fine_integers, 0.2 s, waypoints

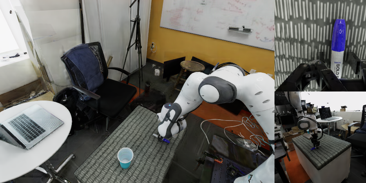R 478 -186 12, -2 -2 -100, 0 100 -1, 48. Camera 360 471 951, 38 -68 -62, -85 -52 6
47789,-18615,1208,58,-31194,234,4832

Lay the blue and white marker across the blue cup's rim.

48095,-18424,1203,128,-31385,-56,4751
